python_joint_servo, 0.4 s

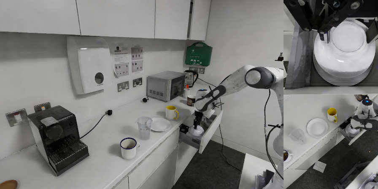R joints -44 32 13 -112 -11 143 -23, 523 -325 -87, -1 0 -100, -1 -100 0, 69. Camera 228 773 601, 61 -71 -35, -76 -65 0
arm.servo_j([-0.777, 0.561, 0.229, -1.956, -0.190, 2.488, -0.402])
arm.gripper.move(0.069)

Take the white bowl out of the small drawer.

arm.servo_j([-0.790, 0.490, 0.242, -1.962, -0.164, 2.429, -0.423])
arm.gripper.move(0.030)
